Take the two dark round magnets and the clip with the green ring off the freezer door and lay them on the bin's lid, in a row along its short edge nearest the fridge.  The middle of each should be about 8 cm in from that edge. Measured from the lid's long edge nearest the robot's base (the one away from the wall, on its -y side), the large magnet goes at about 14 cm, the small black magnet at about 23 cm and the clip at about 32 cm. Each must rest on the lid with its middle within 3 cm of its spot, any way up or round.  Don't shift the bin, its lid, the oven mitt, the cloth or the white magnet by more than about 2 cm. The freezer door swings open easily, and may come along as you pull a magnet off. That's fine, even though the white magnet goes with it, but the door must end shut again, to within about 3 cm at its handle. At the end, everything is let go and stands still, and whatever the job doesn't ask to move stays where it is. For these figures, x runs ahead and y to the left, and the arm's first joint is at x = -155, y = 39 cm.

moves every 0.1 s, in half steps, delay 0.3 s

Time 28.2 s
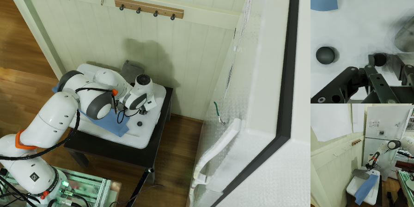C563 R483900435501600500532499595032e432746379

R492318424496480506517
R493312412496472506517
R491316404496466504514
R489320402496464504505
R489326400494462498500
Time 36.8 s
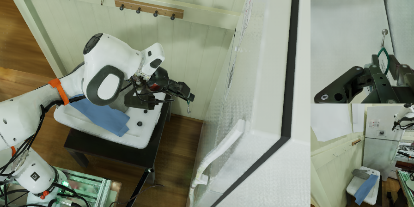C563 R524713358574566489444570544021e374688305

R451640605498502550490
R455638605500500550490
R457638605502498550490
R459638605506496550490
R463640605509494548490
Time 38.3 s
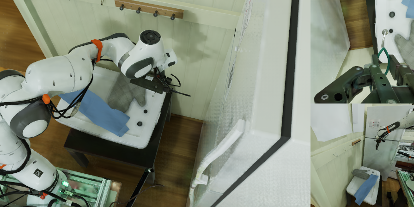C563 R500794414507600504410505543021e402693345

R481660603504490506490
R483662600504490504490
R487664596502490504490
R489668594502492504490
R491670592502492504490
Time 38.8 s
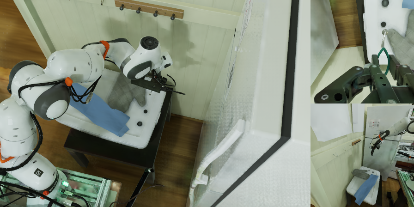C563 R495823431504600505408502538021e410704361

R491674590504492504490
R493676586504494504490
R494680582504496504490
R498678576504498506490
R500676570504500506490
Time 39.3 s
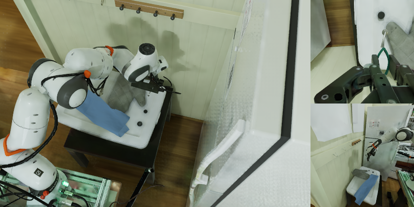C563 R492853445504600505406503533021e417721376

R504660560504502506490
R506644552506504504490
R507614540506504504490
R507590534506504504490
R505568528506504506490
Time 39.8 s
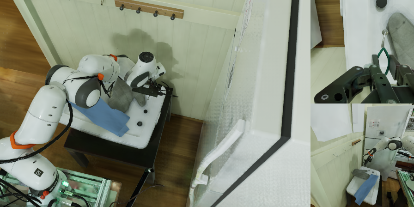C563 R490882455504600503405503530021e422745386

R503554524506504506490
R501544520506504506490
R498538516506504506490
R496528512506504506490
R494526508504504508490
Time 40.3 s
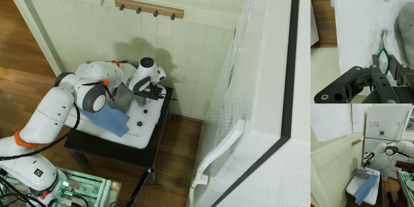C563 R491897458505600504405504530021e424759389

R492522506504504508490
R492522504504504508490
R490522504504504508490
R488522502502504508490
R488520502502504508514
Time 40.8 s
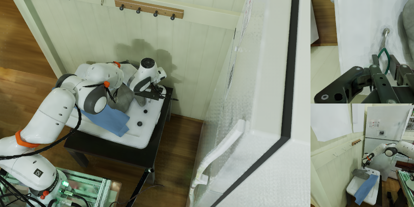C563 R492898460505600505405504530021e425762389

R488516500500502506509
R488510498500500504509
R496500500
R502490502
R500490502
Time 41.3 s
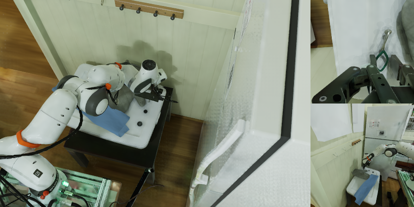C563 R491901460503600506406500533029e426765388

R500490502
R500490500
R500492500
R500492498
R500492498
R500492498
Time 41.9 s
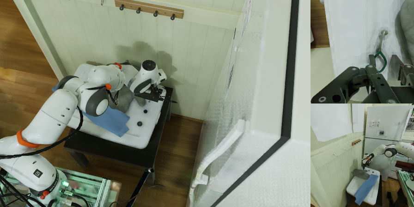C563 R491902460502600507405500532030e426765388

R500494496
R498496496
R498498494
R498500492
R498500492
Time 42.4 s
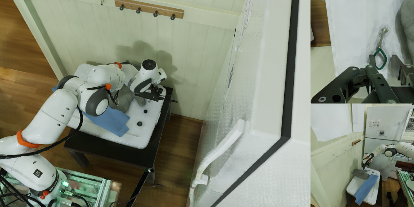C563 R491901461502600507405500532030e426765388

R498500494
R498500496
hold
hold
hold
hold
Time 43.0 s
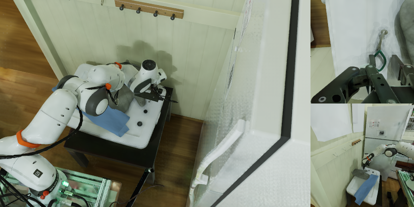C563 R491901460502600507405500532030e426764388

hold
R502484500
R502468498
R500436496
R498410492
R496386490
R492374484
R491382482
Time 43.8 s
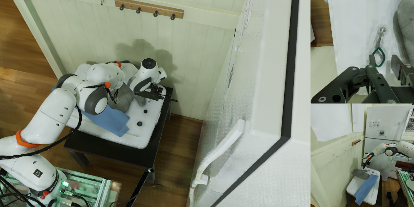C563 R491896460502600507405500532030e425760388

R489396480
R489424480
R491448482
R492474484
R496490488
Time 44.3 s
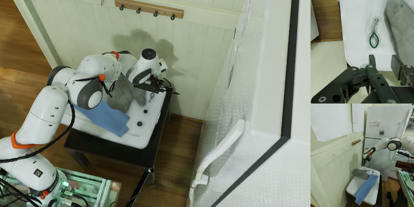C563 R492876460502600508405500533030e423744386

R500500492
R502502496
R504500498
R506500500
R506498500
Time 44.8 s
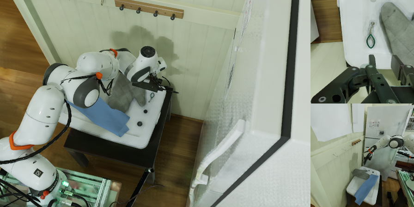C563 R490871458501600507406499533030e422738384

R506500500
R504500500
R504500502
hold
hold
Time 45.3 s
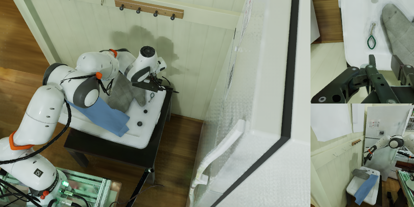C563 R490871458502600506405500532030e422738384

hold
hold
hold
hold
hold
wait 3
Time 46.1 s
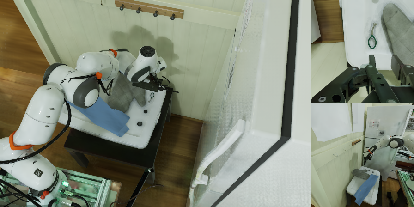C563 R490871458502600506405500532030e422738384

hold
hold
hold
hold
hold
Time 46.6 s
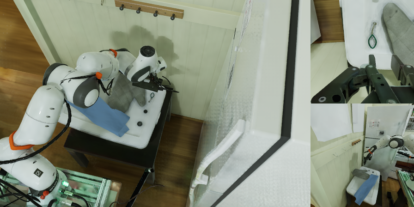C563 R490871458502600506405500532030e422738384

done
